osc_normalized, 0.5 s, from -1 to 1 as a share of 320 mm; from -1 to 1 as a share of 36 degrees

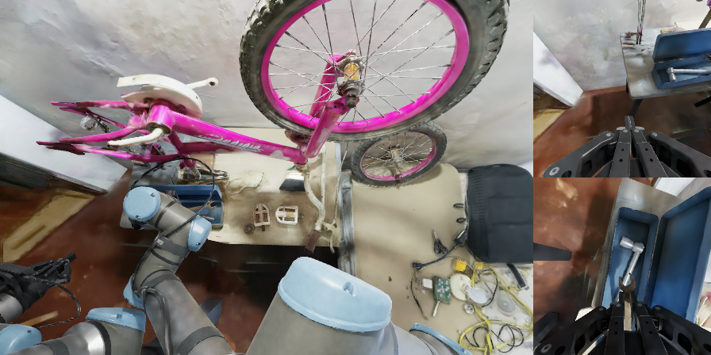R 457 293 96, 9 13 -99, 96 23 12, 12. L 295 592 143, 61 -8 -79, -13 -99 0, 0. Camera 348 -30 923, 28 3 -96, 4 -100 -2

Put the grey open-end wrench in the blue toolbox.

[-0.002, -0.003, -0.041, 0.000, 0.000, 0.000, 1.00, 0.000, 0.000, 0.000, 0.000, 0.000, 0.000, 0.99]
